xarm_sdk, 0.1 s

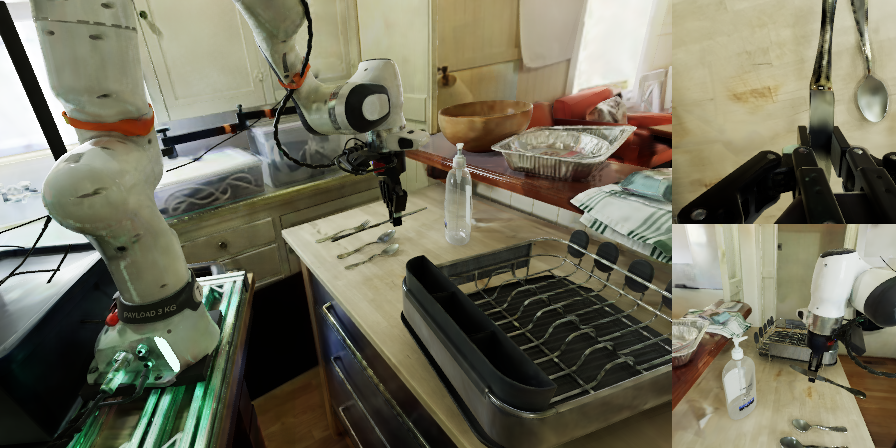R 467 212 136, 4 -6 -100, -8 99 -6, 20. Camera 284 -546 509, 5 90 -43, 99 -11 -11
arm.set_servo_cartesian([467.0, 211.9, 135.6, -176.5, 2.2, -175.3])
arm.set_gripper_position(190)

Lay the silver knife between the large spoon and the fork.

arm.set_servo_cartesian([467.9, 260.2, 118.7, -177.0, 0.5, -172.2])
arm.set_gripper_position(2)
